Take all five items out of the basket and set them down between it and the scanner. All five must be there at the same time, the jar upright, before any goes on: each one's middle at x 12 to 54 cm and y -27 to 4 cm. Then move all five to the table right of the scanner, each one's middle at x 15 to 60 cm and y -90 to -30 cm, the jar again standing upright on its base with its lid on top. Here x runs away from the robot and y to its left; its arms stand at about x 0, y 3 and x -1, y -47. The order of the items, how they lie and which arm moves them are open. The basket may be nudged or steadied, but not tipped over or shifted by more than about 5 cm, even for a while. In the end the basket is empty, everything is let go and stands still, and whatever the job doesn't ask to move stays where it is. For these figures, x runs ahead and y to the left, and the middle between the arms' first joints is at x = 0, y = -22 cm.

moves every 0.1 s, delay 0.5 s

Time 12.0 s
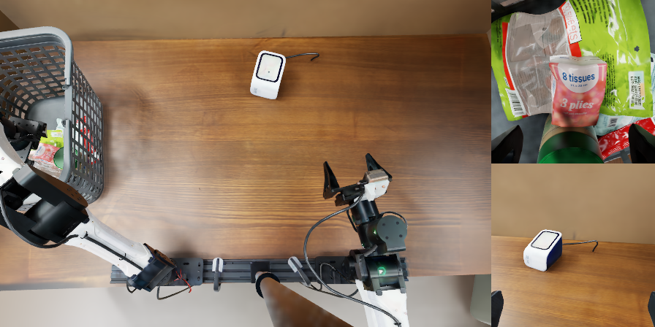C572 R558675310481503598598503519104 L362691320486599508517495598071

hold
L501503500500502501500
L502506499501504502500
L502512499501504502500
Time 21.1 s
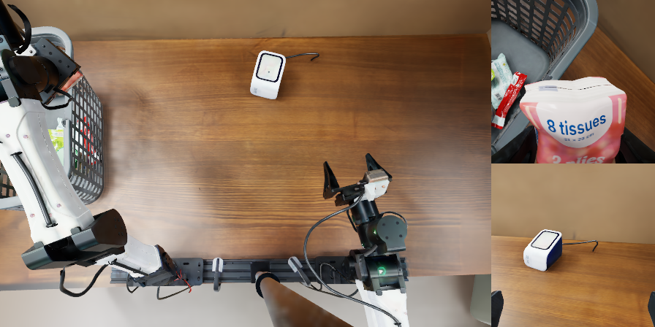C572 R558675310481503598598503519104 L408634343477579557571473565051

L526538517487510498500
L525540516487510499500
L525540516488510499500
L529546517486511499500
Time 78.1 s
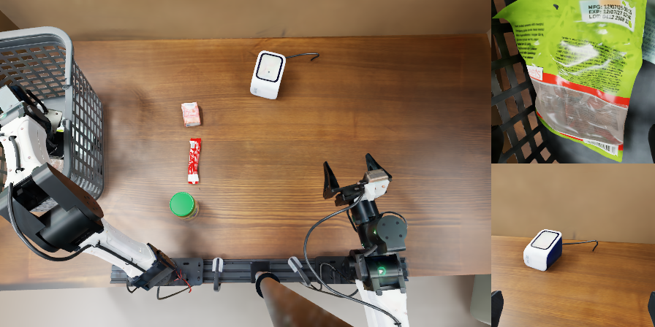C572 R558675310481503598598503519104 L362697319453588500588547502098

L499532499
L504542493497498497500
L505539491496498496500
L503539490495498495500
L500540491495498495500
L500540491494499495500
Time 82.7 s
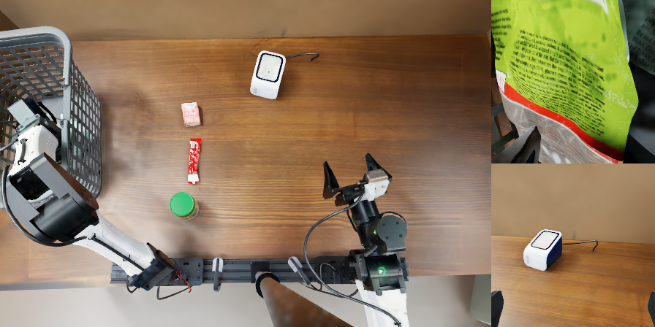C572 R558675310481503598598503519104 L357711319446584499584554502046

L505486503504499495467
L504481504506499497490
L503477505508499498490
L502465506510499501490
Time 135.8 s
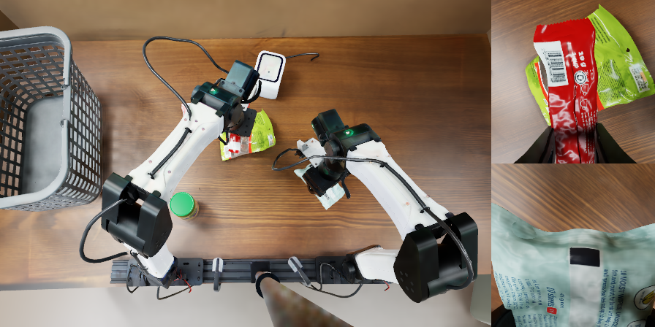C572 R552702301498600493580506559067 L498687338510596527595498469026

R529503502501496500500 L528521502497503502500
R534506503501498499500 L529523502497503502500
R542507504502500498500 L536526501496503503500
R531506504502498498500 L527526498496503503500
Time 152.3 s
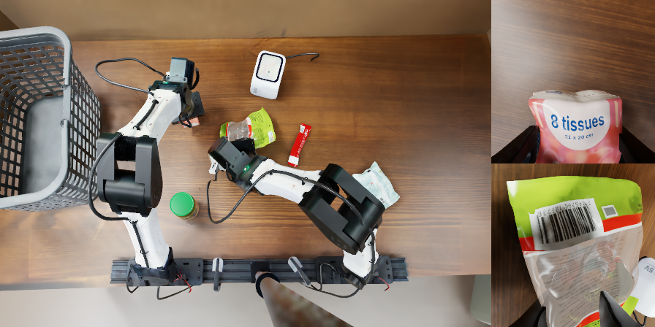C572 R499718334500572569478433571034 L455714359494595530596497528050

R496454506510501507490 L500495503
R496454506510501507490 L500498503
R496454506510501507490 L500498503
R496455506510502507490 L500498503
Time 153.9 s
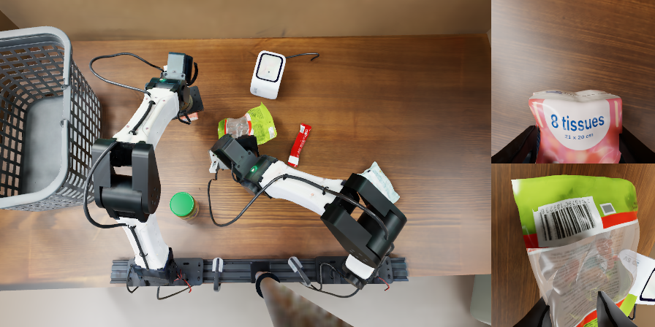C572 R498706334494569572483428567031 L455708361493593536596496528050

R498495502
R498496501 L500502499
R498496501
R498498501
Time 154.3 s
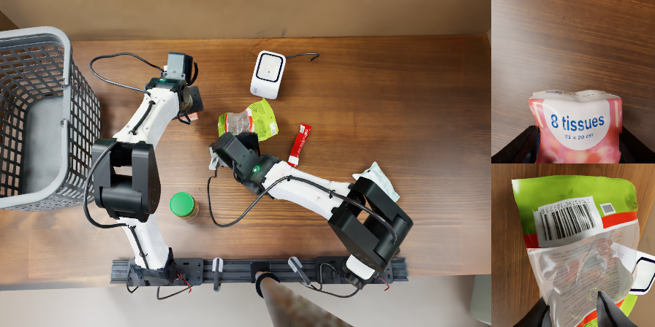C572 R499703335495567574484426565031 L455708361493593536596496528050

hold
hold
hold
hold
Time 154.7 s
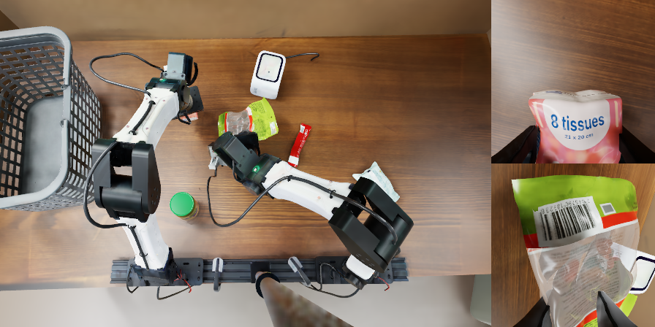C572 R498702335495566575485425565031 L455708361493593536596496528050

hold
R513501497498501499490 L505501499499501500490
R526500495496502498490 L509501498498502500490
R537499493495503498490 L514500497498504500490
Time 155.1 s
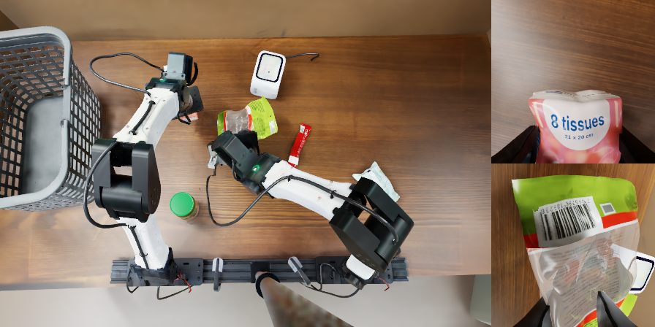C572 R498702335494566575485425565031 L455708361493593536596496528050

R547504493493505497490 L517498499498504500490
R548510491492505496490 L517497501499504500490
R547513492491504497490 L519496503499505500490
R546513493491504497490 L521497502499505500490
R547512494491504497490 L522498501498506500490
R546513494492505498490 L525499500497507500490
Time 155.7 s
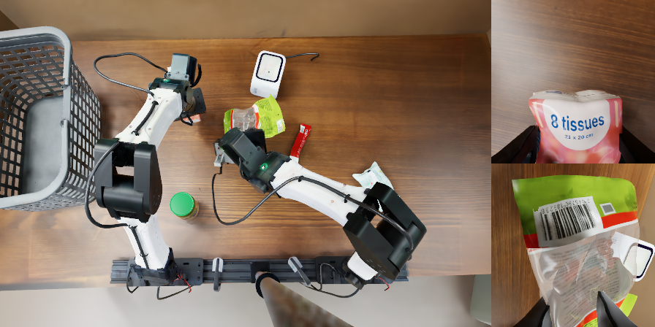C572 R507698335498567574486427567031 L458708359494594533597497525050

R545513495492505498490 L527499499497507500490
R545513496492505498490 L530499499498508500490
R530514494493503499490 L522500501498506500490
R530514494493503499490 L523500500498506500490
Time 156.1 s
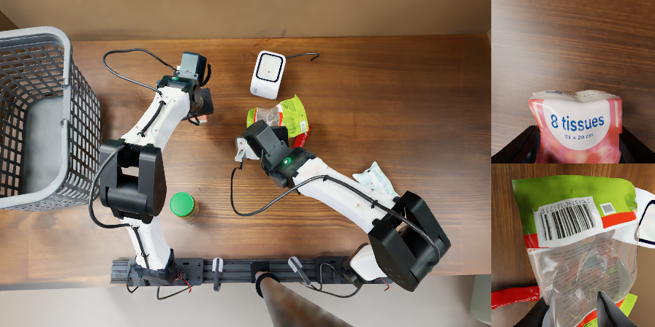C572 R522697335506571570490431572031 L464706358496595532598498520050

R534515495493503500490 L527499499497507500490
R544514497493505499490 L534498496497509500490
R530514494494503499490 L526499499499507500490
R528514494494503500490 L528499498498508500490
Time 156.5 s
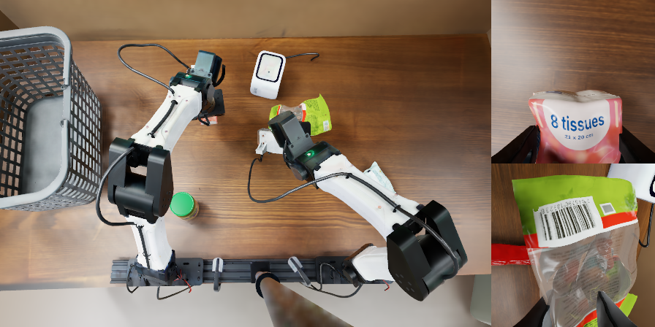C572 R536695337512573567495433574031 L473705357497595530599499512050

R532515495493503500490 L531498496497509500490
R542514496493506500490 L540496495498511500490
R528514495494503500490 L531498496499509500490
R526513495495502501490 L531499495498509500490
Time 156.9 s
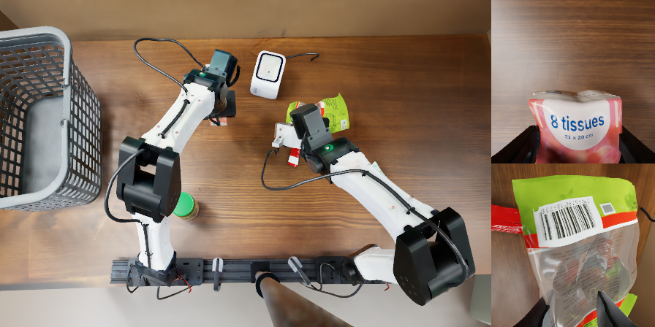C572 R548694339517574565501434575031 L482703355499596528600500505050

R530513496495503501490 L533499493497510500490
R539512497496505501490 L539498492498512500490
R526512496496503501490 L532499494498510499490
R525512496497503501490 L532499492498510499490
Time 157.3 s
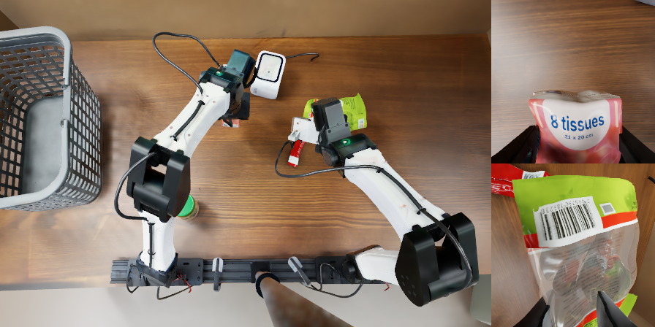C572 R559694340523575562506436576031 L492701352501596527600501495050

R529511498497503501490 L534499491498510499490
R538510498498505501490 L539499489498511500490
R526511498498503501490 L532501491499510499490
R524512499498502502490 L533502490499510499490
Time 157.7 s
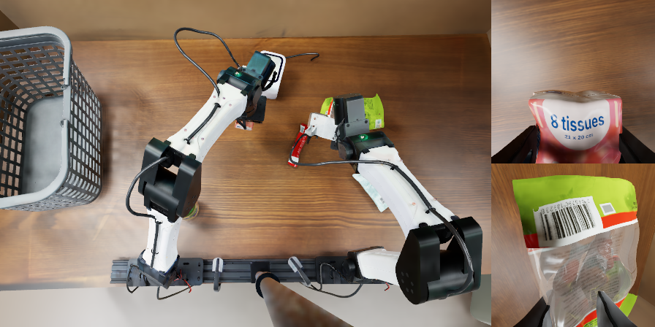C572 R571694341527576559511437577031 L503699349502597525599502485050

R528513499498503502490 L534502488499511499490
R537514499498505502490 L539501487499512499490
R525515499498503502490 L530503488498510500490
R524518499497502502490 L531504487498510499490
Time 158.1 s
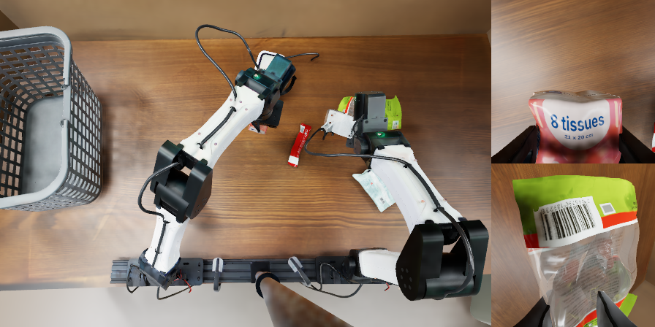C572 R582694342532576557516437576031 L513697345504597523597502475050

R527521500497503501490 L533506486499511499490
R536524499497505501490 L538506484499512499490
R525523499497503502490 L530506486499510500490
R524525498497502502490 L531509484499510500490
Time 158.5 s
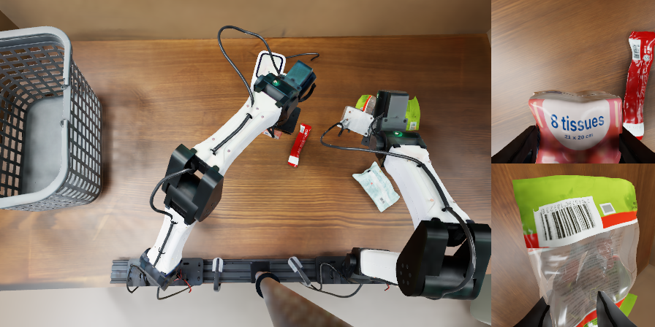C572 R593693342537575556522435573031 L523696341507597523593501465050

R527527499497502502490 L531511484499511499490
R534532497497504502490 L536513482499513499490
R522531496496502502490 L529511486499510499490
R516535496496501503490 L530515485499511499490
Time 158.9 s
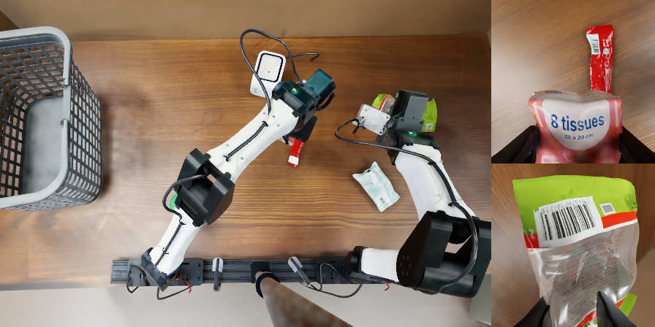C572 R605694342541573554526434570031 L534696336510597522589501455050

R514540496496501503490 L531517485499511499490
R519550492495502503490 L536520483500513498490
R511547489494501504490 L529517487500510498490
R502549488493499505490 L526522487499510499490
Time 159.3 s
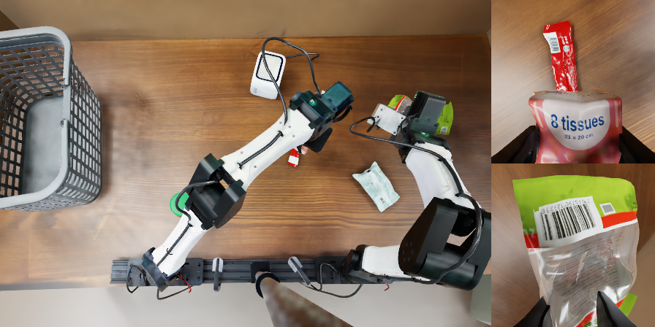C572 R616696342546572552529432567031 L543699330513597521584501445050

R496548491495498504490 L525527489500509499490
R495551491495498505490 L526531489500509499490
R494549488493498505490 L520529487499508500490
R494539488494499505490 L512530489498506501490
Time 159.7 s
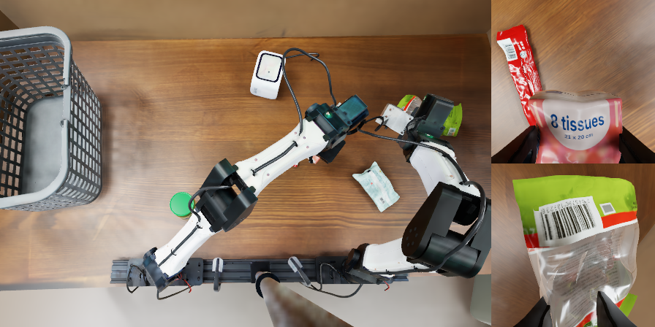C572 R623702343549570552530430565031 L551703325515597520577501437050

R494529490495499505490 L505530494497504501490
R494526490496499505490 L500533496497503503490
R494526490496499505490 L498534495496502503490
R494526490495499505490 L498532495496502503490
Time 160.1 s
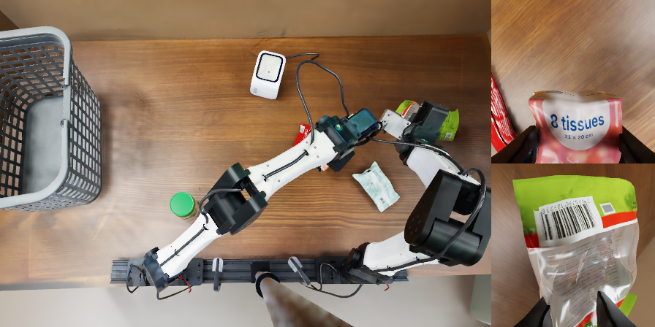C572 R623709343549570552530430565031 L559708321519596520572501431050

R494526490495499505490 L498528495497502503490
R494522492496499504490 L499526495497502502490
R496513495498499503490 L499526495497502502490
R498505499 L499526494497502503490
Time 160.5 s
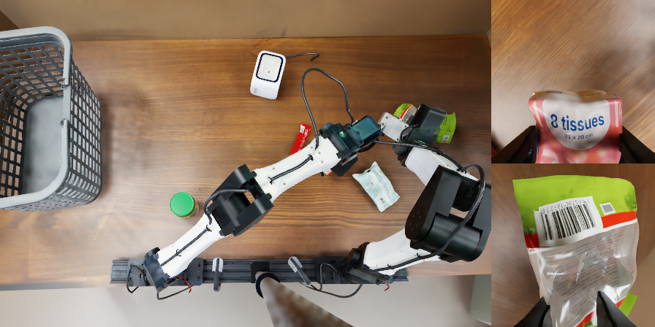C572 R623710343549570552530431565031 L561713321520596521571501429050

R499503499 L499525494497502503490
R499503499 L499522494497502502490
R499503499 L499519495497502502490
R499503499 L498517495497502502490
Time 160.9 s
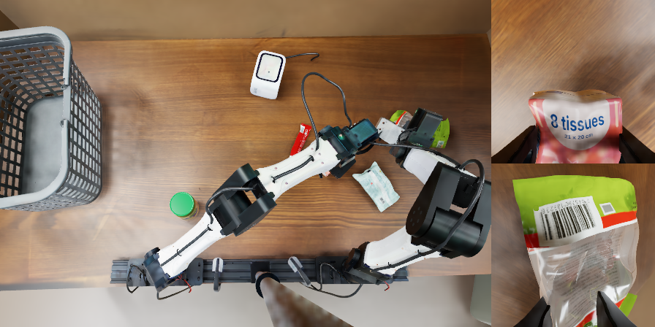C572 R622716341547573550532434568031 L561716321520596521570501429050

R499503499 L499516495497502502490
R499503499 L499516495497502502490
R499502499 L499514496497501502490
R499502499 L499509497
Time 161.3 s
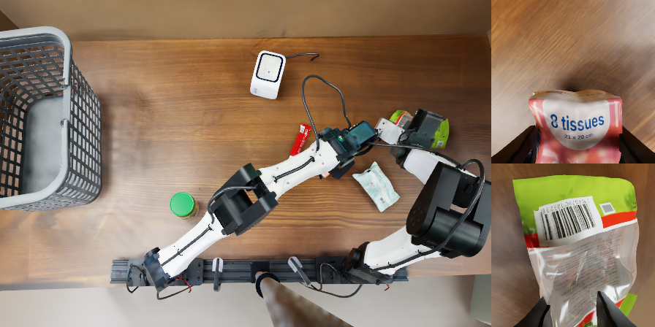C572 R622716341546573550532434568031 L561718321519596520570501429050

R499502499 L500503498
R499502499
R499502499
R499502499
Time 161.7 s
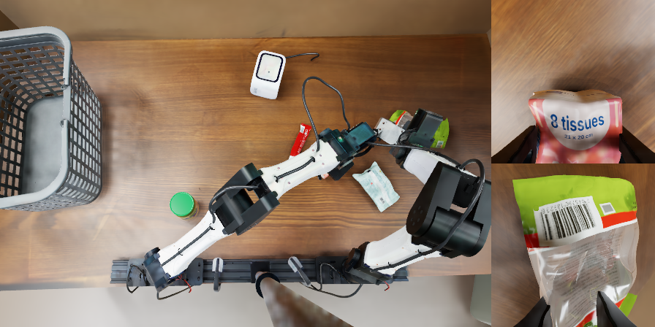C572 R622716341546573550532434568031 L561722320518597518570501428050

R499502499
R499502499
R499502499499500500527 L500500500500500500523
R499502499499500500527 L500500500500500500523
R499500499500500500519 L500500500500500500516
R501493503
R501492503
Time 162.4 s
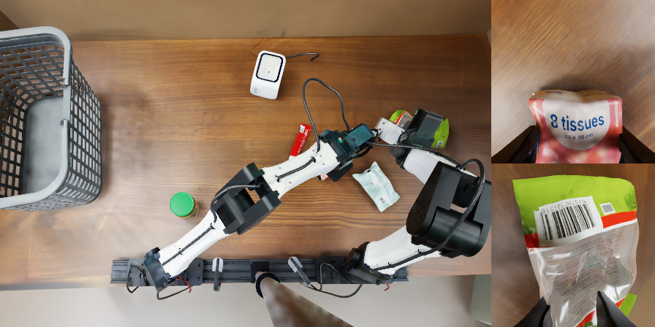C572 R622716341546573550532434568031 L561722320518597517569500428050

R501492503
R500490502 L497489499501500499500
R499488500503500498500 L494478497502500498500
R498486499503500498500 L487466494502499498500
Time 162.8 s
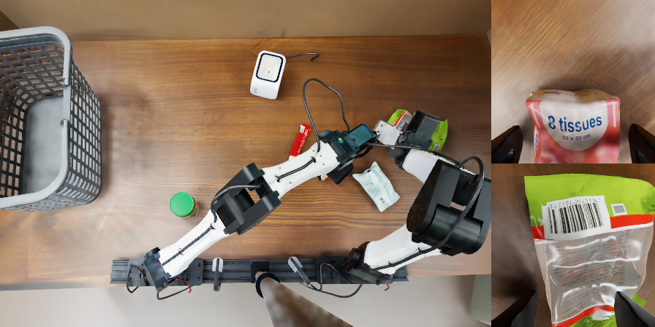C572 R622718340545575548533436570056 L561722319518597517569500428072

R498484497504500498500 L482454493502498497500
R498484498504500498500 L484445496503498494500
R497485498504500498500 L479441498503496494519
R497484498504499498500 L472444498501495495519
R496484498504499498500 L466451495500494497508
R497485500504499498500 L473462500500494497500
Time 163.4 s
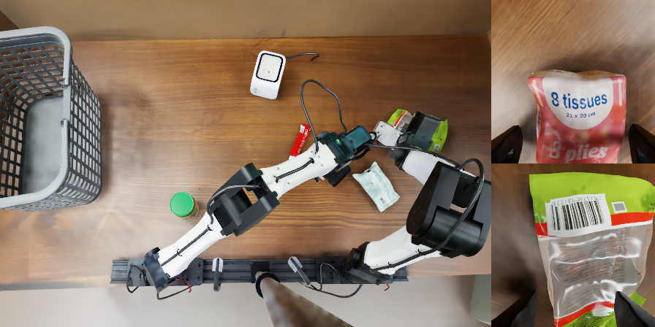C572 R621717339545575549532435569056 L556722316515598515569501428072

R496485500504499498500 L470466502500492497500
R495485499504499498500 L465468500499491498500
R494483498504499498500 L458467498498490498500
R494484500504499498500 L469467502500492497500
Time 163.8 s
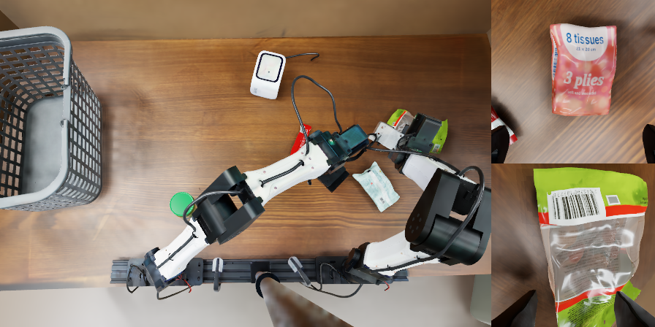C572 R621715337546573550532434568056 L549710312516598515569500428090

R494484500504499498500 L469468501500492497500
R494484498504499498500 L464473497499491498500
R494481497505499498500 L456474495498490499500
R495484499504499498500 L467475499500492498500
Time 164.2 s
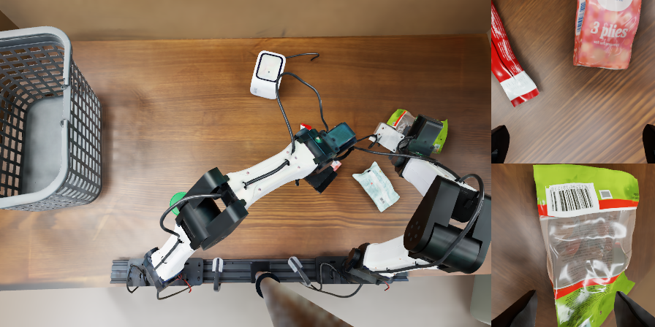C572 R620712336547572552531432566056 L538706310512599512573499432090

R495483500505499498500 L468475499500492497500
R494483499505498498500 L464479495499491498500
R494479499506499497500 L456480493498490499500
R495481501505499498500 L467480496500492498500
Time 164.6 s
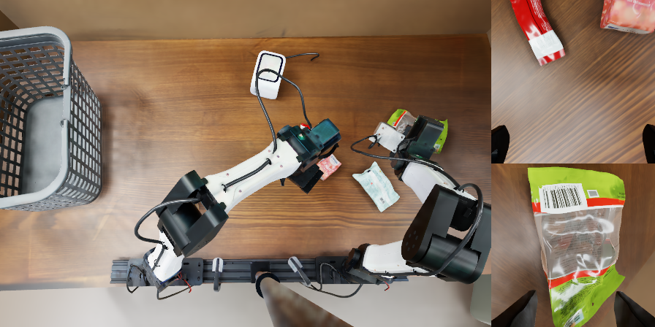C572 R619708335547569554530429564056 L527702308509599509577499436090

R495482501505499498500 L468481496500492498500
R496481500505499498500 L464483494499491498500
R496479500506499497500 L456484492499490499500
R496483501505499498500 L467484495500492498500
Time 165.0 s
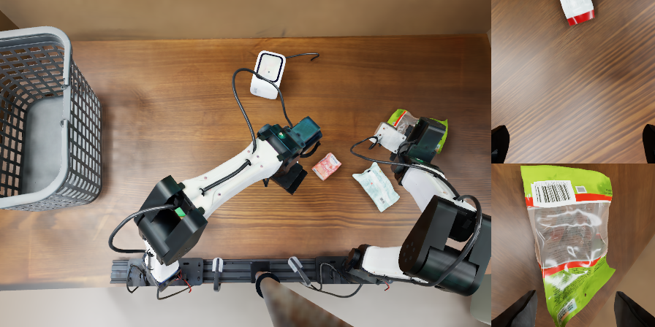C572 R618704334548566557528427562056 L516699305506600506581498441090

R496484500505499498500 L468485495501493498500
R496482501505499498500 L464488493500492499500
R496478501506499497500 L456488491499491500500
R496481501505499498500 L467487494501494499500
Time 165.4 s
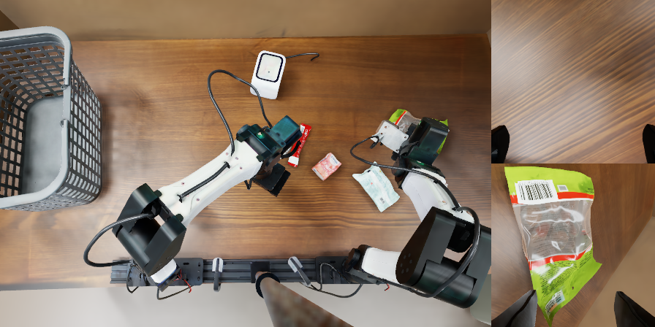C572 R618699334549563561527423558056 L505698303505600503585498447090

R496482501505499498500 L468489493501494499500
R496482500505499498500 L464491491501494499500
R496479500506499497500 L457492489500492500500
R496483500505499498500 L468491492502495499500
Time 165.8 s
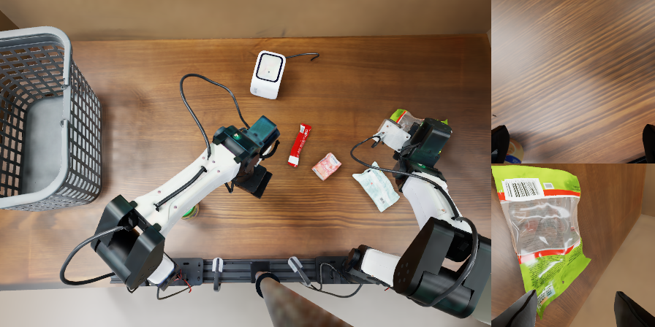C572 R617695334550559563525420555056 L494696300503600500589498454090

R496484500505499498500 L469493491502495499500
R496483500505499498500 L464495488502494500500
R497480500505499498500 L460495487501493500500
R497482501505499498500 L469494490502495500500
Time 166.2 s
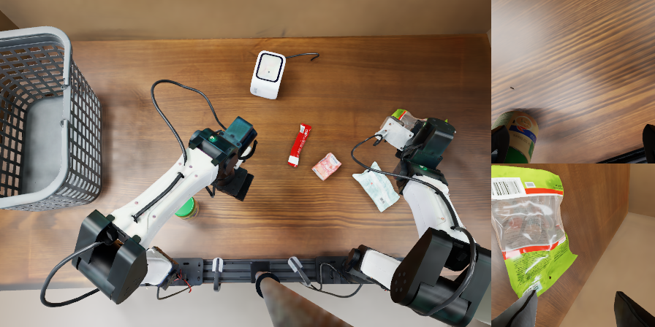C572 R617690334551555566523417551056 L482696297501600498592498460090

R497485501504499498500 L474495491502496500500
R497486501504499498500 L477497491502496501500
R497486501504499498500 L478497491502496501500
R497487501504499498500 L481497493503497501500
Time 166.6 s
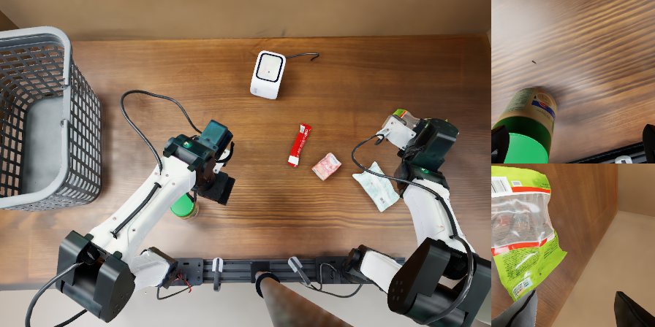C572 R617686334552552568522415548056 L472696293501600497594498467090

R497488501503499499500 L483496493503497501500
R497489501503499499500 L485496494503498501500
R497489501503499499500 L485496495503498501500
R497489501503499499500 L486496496502497501500
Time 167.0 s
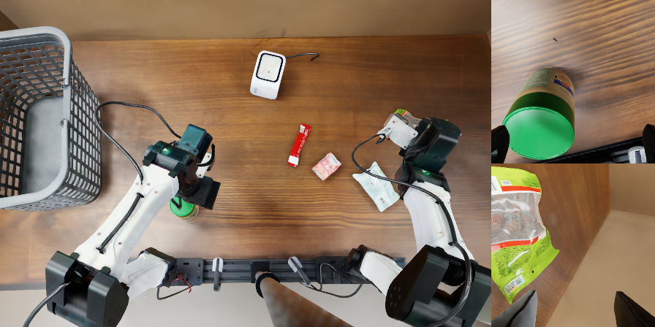C572 R617684334552550569521414546056 L465696290501600496596498471090

R497489501503499498500 L486497495502497501500
R497490501503499499500 L487497496503498501500
R498491501 L489496497503498501500
R498492501 L492495499503499501500
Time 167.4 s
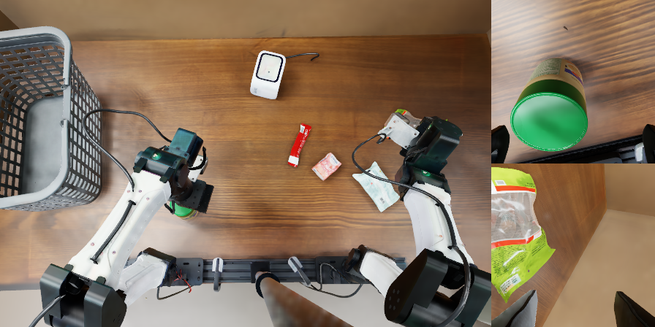C572 R617683334552549570521413545056 L462696288501600497596498473090

R498492501 L493496499503499501500
R498492501 L494496499502499502500
R498492501 L494496499502498502500
R498494501 L494496499503498501500
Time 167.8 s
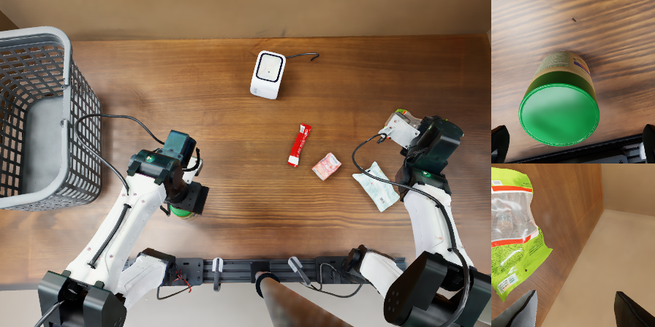C572 R617682334552548571521413544056 L459697287501600497597498474090

R498496501 L495496500503498501500
R499498501 L496497500
L498500500
hold
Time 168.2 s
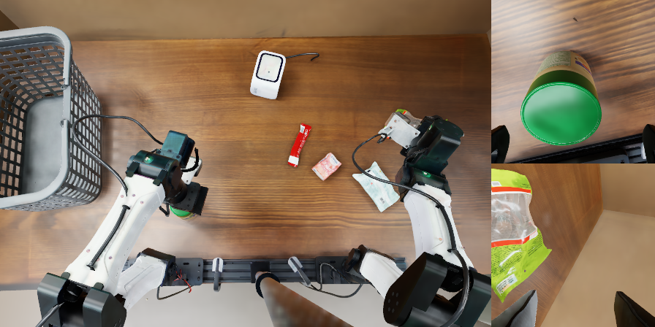C572 R617681334552547571520412543056 L459697287501600496596498474090

hold
hold
L498511498
L495522497500498500500
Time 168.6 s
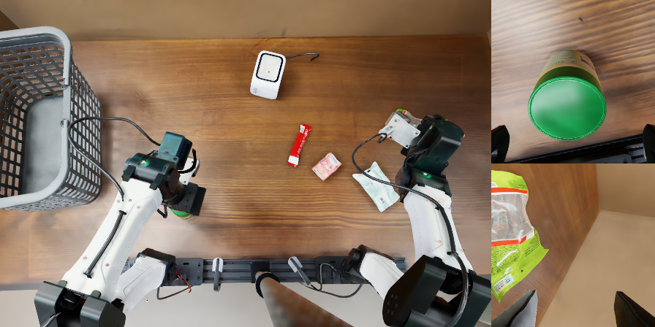C572 R616680334552546572520412543056 L458695287500600499597500475090

L496530497
L499531500
L500527501
L500524500
L500518500
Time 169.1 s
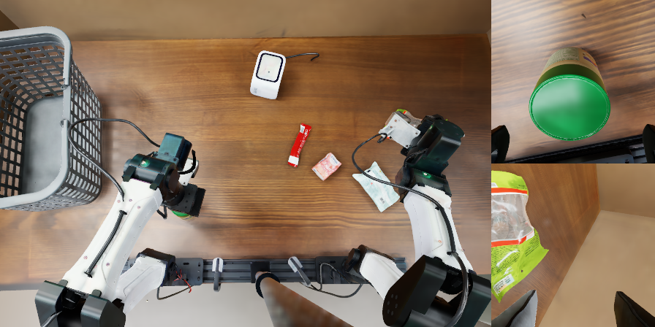C572 R616680334552546572520412543056 L457699286499600497597500476090

L501514500
L501509501500501500495
L501506501500501500495
L501504502500501500491
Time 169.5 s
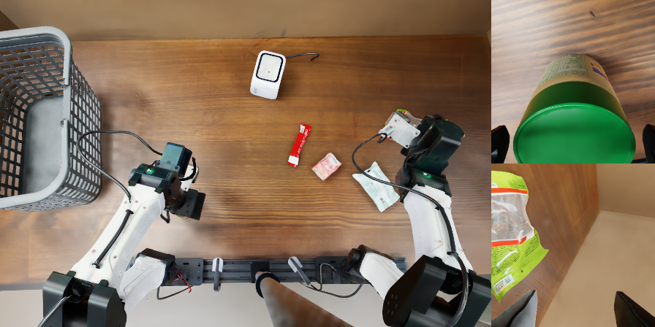C572 R616680334552546572520412543056 L456708285499600499597500477090

L501503503500501500491
L501503503500501500491
L501502502500501500491
L501495502502501499491
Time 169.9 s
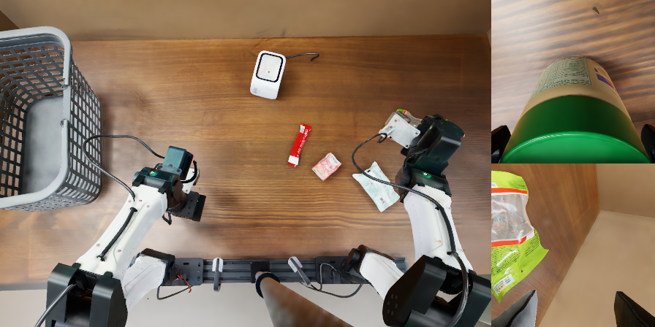C572 R616680334552546572520412543056 L456712285499600498597500477086

L501489501504501499491
L501476502508501498491
L501465503512501497491
L502459506515501496495
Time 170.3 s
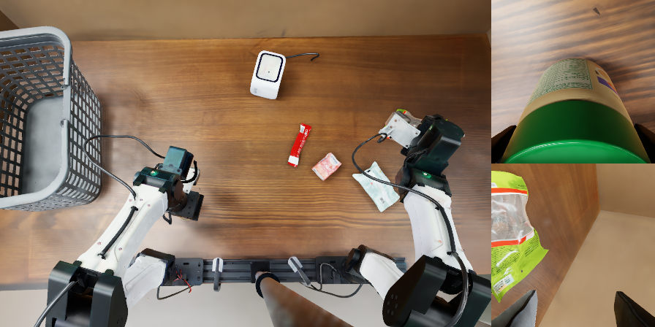C572 R616680334552546572520412543056 L456712285499600498597500477072

L504456511516501495495
L504467512512501496495
L504478511508501498506
L503486508505501498500
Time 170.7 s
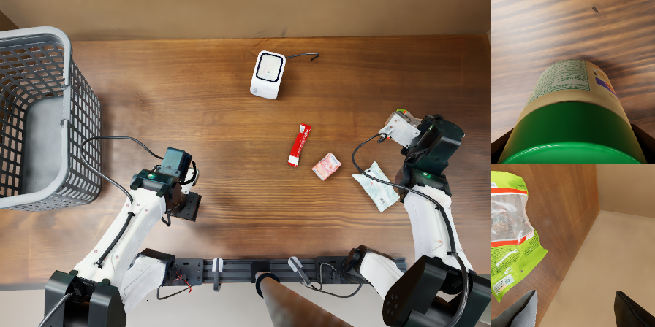C572 R616680334552546572520412543056 L456708283500600502597500477067

L503488507504500498500
L503488507504500499500
L503488507504500499500
L503489506504500499500
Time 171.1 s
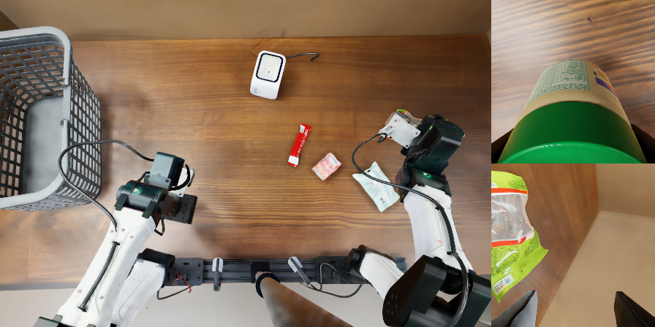C572 R616680334552546572520412542056 L456700284503599512597500477067

L502493504
L501497501
hold
hold
